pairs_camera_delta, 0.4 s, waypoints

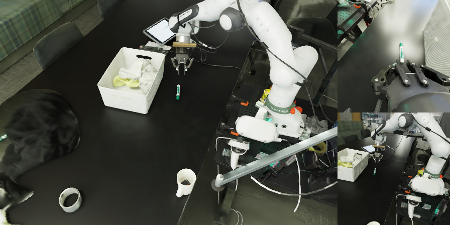R 79 -242 1605, -4 99 14, -100 -5 5, 33. Camera 1126, 0 -67 -75

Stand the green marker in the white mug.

position x=-18 y=+78 z=+19 rotation rx=+0.3 ry=-0.9 rz=-0.6 grip=+12
